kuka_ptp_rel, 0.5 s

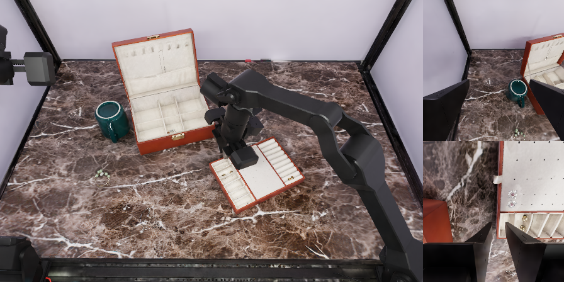R joints 47 138 122 -70 -10 109, 313 -30 48, -8 16 -98, -89 -46 -1, 19. L joints 0 71 77 -45 0 0, 358 402 302, 78 0 -63, 0 -100 0, 86. Camera -121 0 721, 58 1 -82, 2 -100 0

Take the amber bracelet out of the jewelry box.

R: PTP_REL {A1 -0.19, A2 -0.16, A3 1.94, A4 -2.17, A5 -0.01, A6 -0.19}
